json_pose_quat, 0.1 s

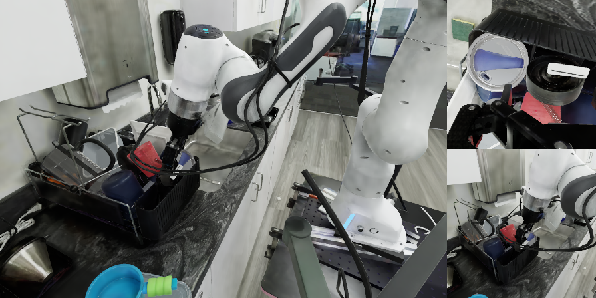R 480 258 372, 35 -1 -94, -30 95 -13, 88. Camera 94 670 741, 42 -74 -53, -87 -49 0
{"arm": {"position": [0.480, 0.258, 0.372], "rotation": [0.173, -0.161, 0.971, -0.036], "gripper": 0.088}}

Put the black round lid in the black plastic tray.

{"arm": {"position": [0.491, 0.268, 0.367], "rotation": [0.180, -0.164, 0.969, -0.030]}}
